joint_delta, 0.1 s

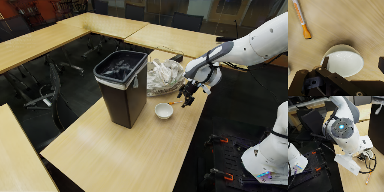R joints 2 10 -36 -140 55 146 -106, 439 -252 126, 34 21 -92, -41 91 5, 84. Camera 484 431 822, 21 -68 -70, -96 -28 -2

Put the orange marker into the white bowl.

R446591514572580449391500
